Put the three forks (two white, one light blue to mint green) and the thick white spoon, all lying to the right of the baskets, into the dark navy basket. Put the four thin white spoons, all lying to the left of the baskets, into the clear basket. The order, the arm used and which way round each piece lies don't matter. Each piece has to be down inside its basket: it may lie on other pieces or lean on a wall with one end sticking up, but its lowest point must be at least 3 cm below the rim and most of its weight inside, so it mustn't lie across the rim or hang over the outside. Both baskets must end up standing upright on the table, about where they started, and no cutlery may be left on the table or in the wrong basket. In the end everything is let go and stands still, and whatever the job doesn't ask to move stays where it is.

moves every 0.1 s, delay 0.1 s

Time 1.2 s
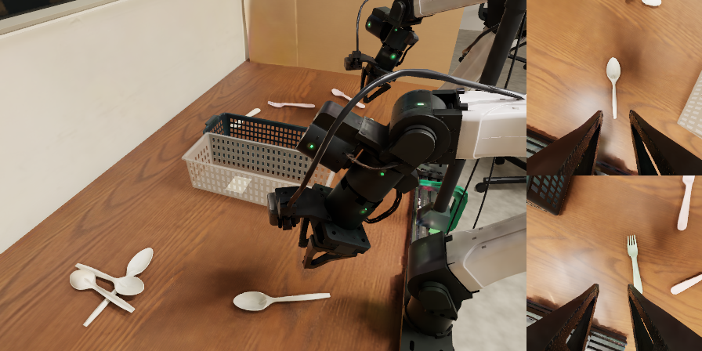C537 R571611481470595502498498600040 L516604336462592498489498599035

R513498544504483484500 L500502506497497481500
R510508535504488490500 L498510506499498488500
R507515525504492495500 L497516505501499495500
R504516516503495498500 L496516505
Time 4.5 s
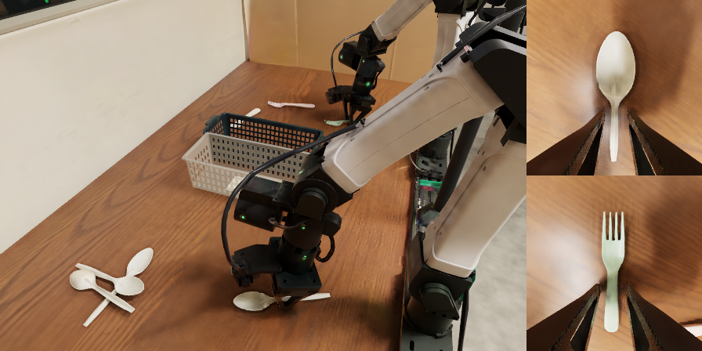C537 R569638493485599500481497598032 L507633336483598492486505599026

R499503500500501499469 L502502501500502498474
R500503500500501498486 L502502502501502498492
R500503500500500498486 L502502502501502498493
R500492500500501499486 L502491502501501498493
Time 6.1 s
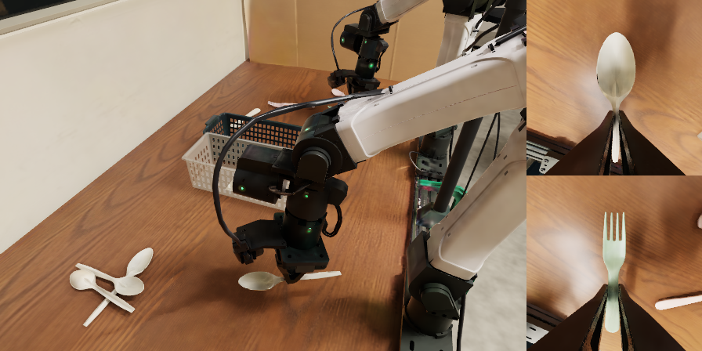C537 R570623493488599498482499598015 L509618337487599494488505599008

R497491503503500502490 L495493499
R498497500 L498497498
L499498498
L499499499
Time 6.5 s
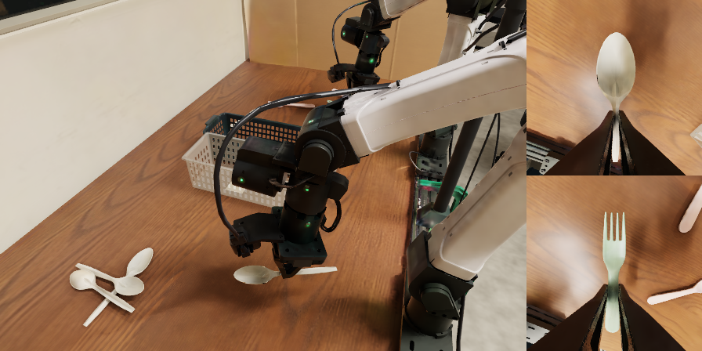C537 R569621494486599501482496598015 L508617337485599494488504599008

hold
hold
hold
hold
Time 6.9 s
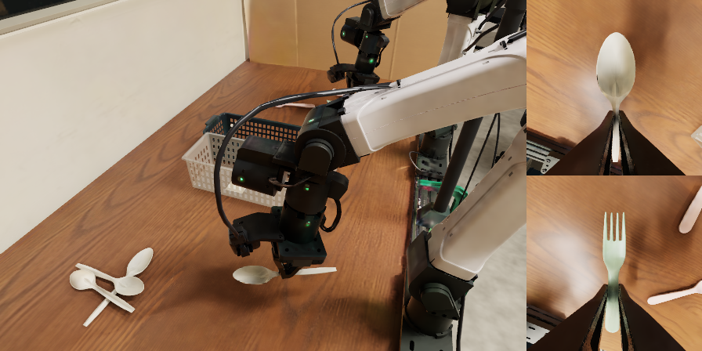C537 R569621494486599501482496598015 L508617337485599493488505599008

hold
L499491508500501499493
L498481516500502499493
L492471537501506499493
L490469551500508498493
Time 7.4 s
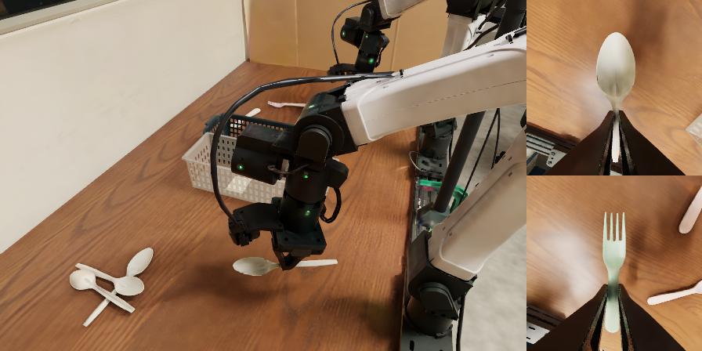C537 R569621494486599501482496598015 L507610342485599494493505600008

L489479566500511496493
L489489572499512495493
L490500576499513494493
L490504576499514494493
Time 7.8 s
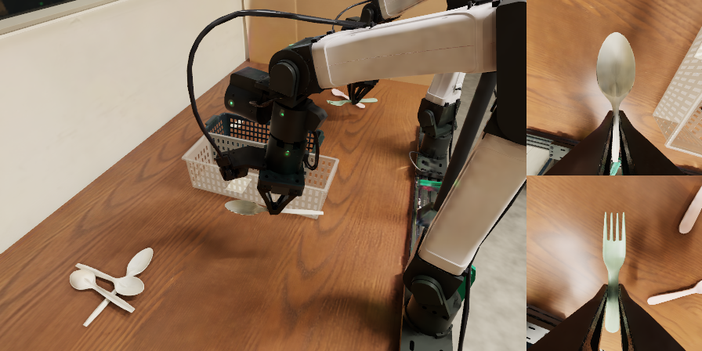C537 R569621494486599501482496598015 L502602366486599496512506599008

L491506577499514494493
L492507579500515494493
R495499495 L492514580500513494493
R489497491499501500490 L493522579500512494493
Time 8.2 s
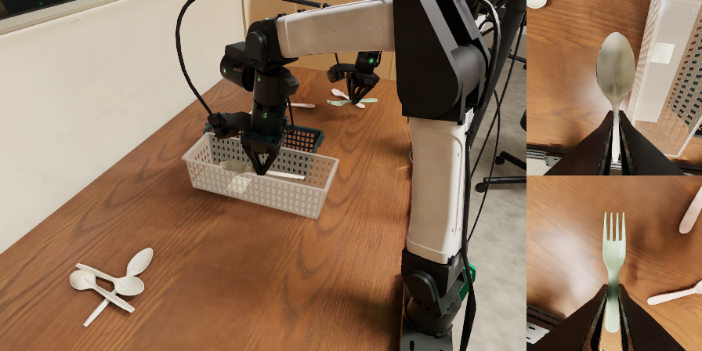C537 R568621494486599501482496598015 L496602389488599497528506596008

R479495484499503500490 L496540563500507494493
R473493481499506499490 L499555548500504495493
R465489477500509499490 L502561526499501495493
R459486477501512499490 L504561513499499496493
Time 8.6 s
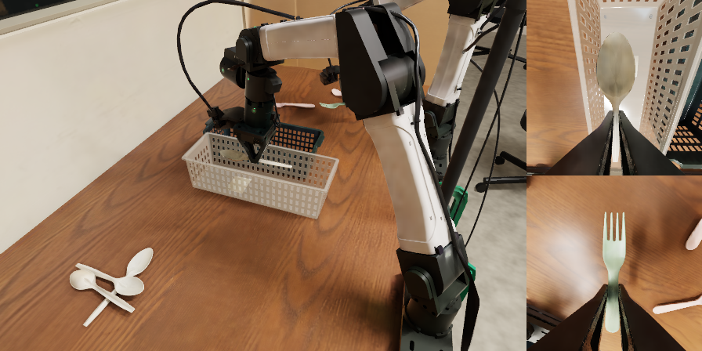C537 R560620485488599498481499598015 L492614411489599499537505593008

R454483479502516499490 L508552502498498495493
R453483479501518498490 L512548495496498494493
R454486478501521497490 L512537495496499494493
R455490478500522496490 L512528495496499494493
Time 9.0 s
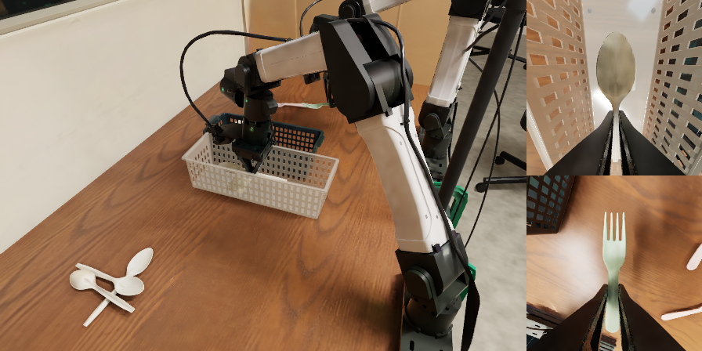C537 R545614474489599500490499599015 L492624412488599500537504593008

R455491478500522496490 L511522496497499495514
R453491479501522497490 L511521496497499495513
R452491478501522497490 L511507496497499495510
R452491478501521497490 L511492496497499495500
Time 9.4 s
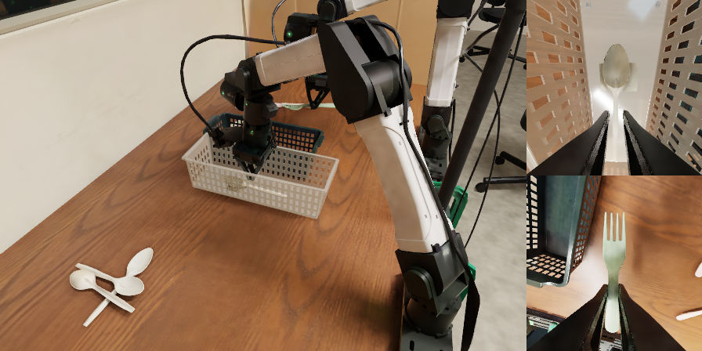C537 R532611464493600500504500600015 L492624412489599500537504593019

R451492478502521497490 L506466495498500496500
R450492477502520498490 L497441499
R450498477502518498490 L477439487505501503510
R450502477502516499490 L461447471507502506510
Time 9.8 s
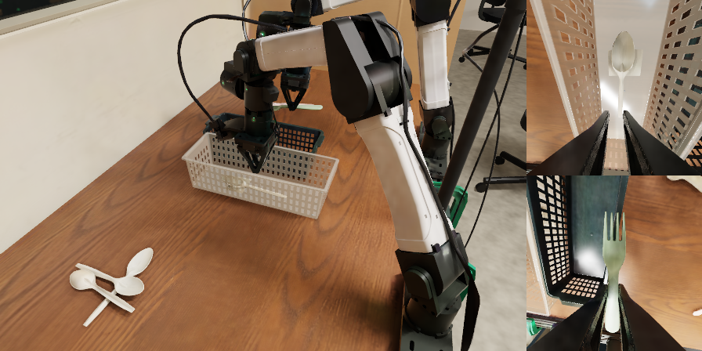C537 R514606452497600501521500598015 L494612410493600495537507593024

R455515481502513499490 L445465449506503507505
R461524483502511498490 L436477439506505508500
R473537491503508498490 L437488435505508508500
R480546497503506499490 L442498434503511507500
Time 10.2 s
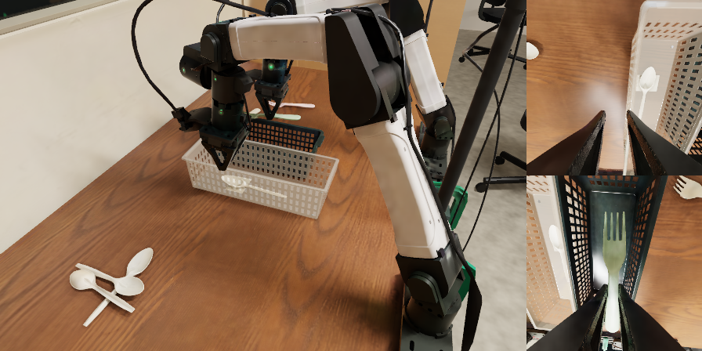C537 R503610445497600501529500596015 L476604394486599500535505594029

R488550502503504499490 L445501435503512507500
R500555504502503495490 L446500436503513507500
R504553505502502494490 L446500437503512507500
R504547505502501495490 L444502439503512506500
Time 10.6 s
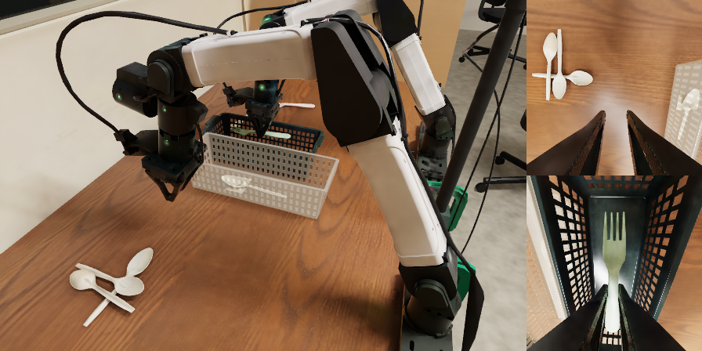C537 R498623443495600502532500595015 L453604367477597504539506592029

R503537505502501496490 L440507443504512506500
R503532505502501496490 L440515444503511505500
R503525505502501497490 L452526456503510502500
R503521505502500497490 L463532467502509501500
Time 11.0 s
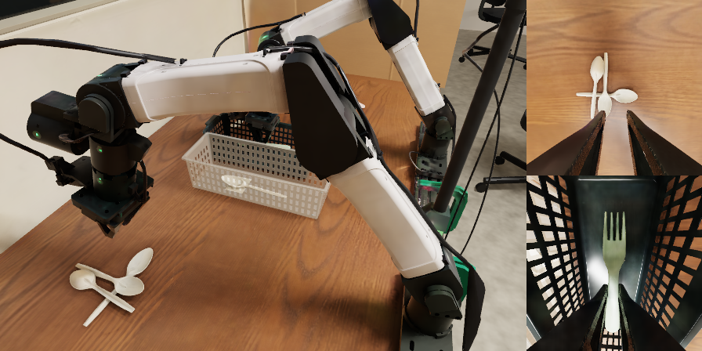C537 R498628443496600501533500595015 L436606349471595507543507590029

R503518505502500496490 L480535486502507500500
R502516505502500497490 L490534497503506500500
R501516505502500497490 L498523501503504499500
R501516505502500497490 L504520500502503497500
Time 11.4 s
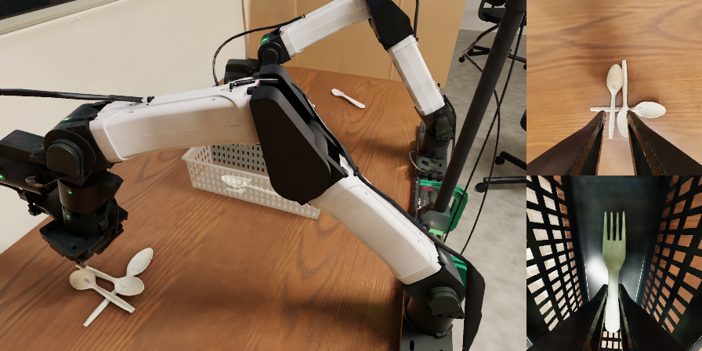C537 R499630443496600502533500594015 L428614343468594509548508588029

R502514504502500497490 L504515500502502497500
R501507504 L504514499502501497500
R500502503 L503512499502501497500
L503512499502501497500
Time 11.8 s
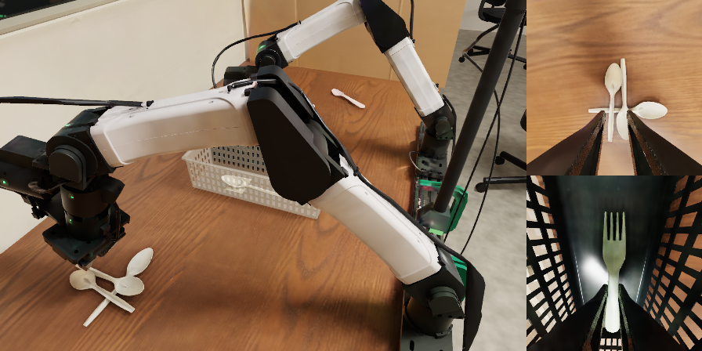C537 R499633444499600503533498594015 L428615343469595509548507587029

L502511499502501497500
L502510498
L502508498
L501503499
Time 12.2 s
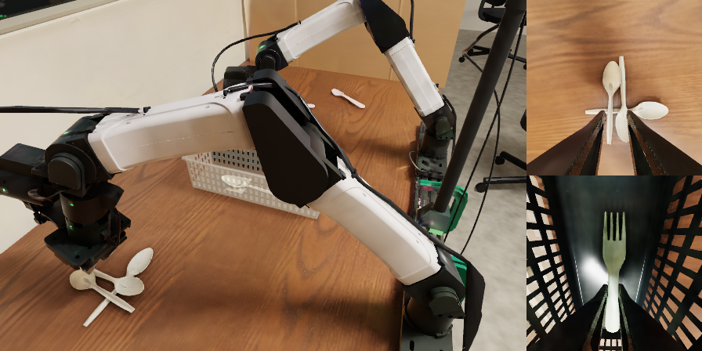C537 R499633444499600503533497594015 L428618343471595511549505587029

hold
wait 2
R500500499500500500514 L497509496498501498500
R500500499500500500513 L494519492496503495500
R500491500500500500510 L492528491496503495500
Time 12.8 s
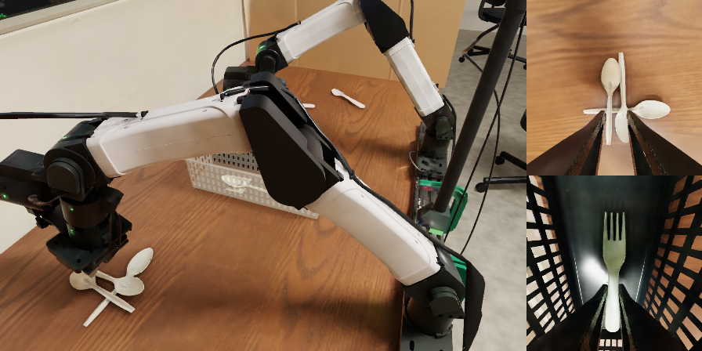C537 R499633444499600503533497594022 L429620343474596511550503586029

R500483500 L490530491496503498500
R499466500 L491520493497502501500
R494450500500500503500 L490511496497501503500
R491437506500500506500 L491505497497501504500
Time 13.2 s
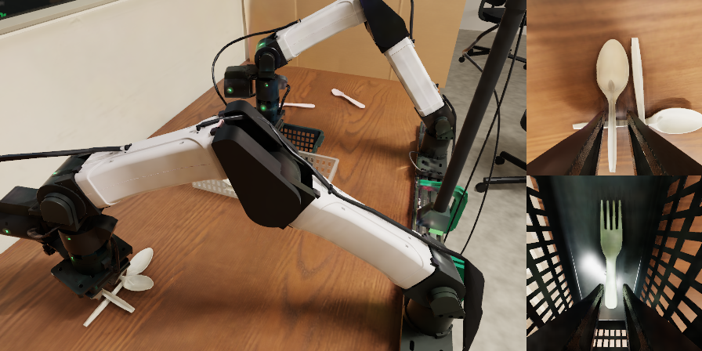C537 R502631444504600503532496594027 L428632341481598510553501585029

R493431512500499508500 L494506497497500503500
R500434526501497509512 L497506497
R505438541501496511512 L501506497
R511449553501495511506 L500504497
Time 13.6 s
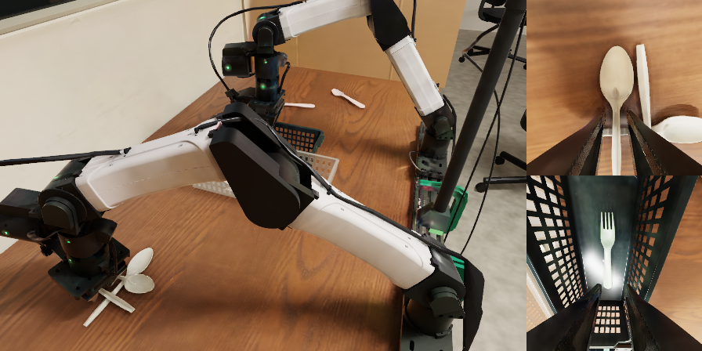C537 R503618448505600503531495595036 L427633341478597510553503585029

R516460558501493510500 L500504497
R522471558501491508500 L500504497
R525481555500489506500 L500504497
R524484554500487506500 L500504497
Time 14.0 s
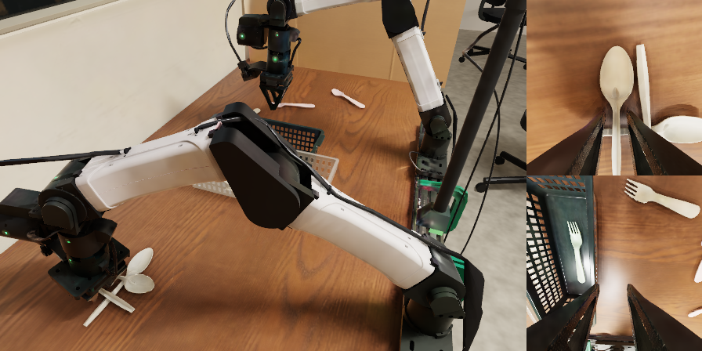C537 R509610469499600505529496596038 L427633341478597510553503585029

R524484553500487507500 L500504497
R523483552500487508500 L500504497
R522481552501487508500 L501504498
R521481552501487508500 L501504498499500499471
